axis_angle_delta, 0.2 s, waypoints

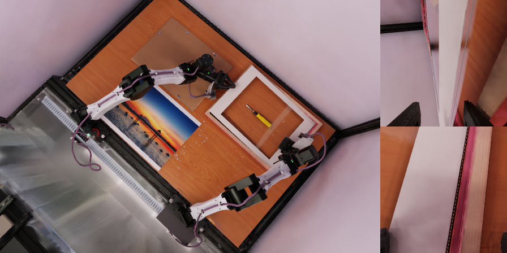R 562 -469 29, 64 2 -77, 14 -99 8, 85. L 568 -71 48, 32 -91 -25, -3 25 -97, 32. Camera 110 -227 1357, 14 13 -98, 67 -74 0

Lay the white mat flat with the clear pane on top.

right position: -0.2 0.1 -0.6; rotation: 0.08 0.92 -0.39 1.0; gripper: 8.6
left position: -0.9 -1.5 0.3; rotation: 0.00 0.00 -1.00 1.4; gripper: 3.2
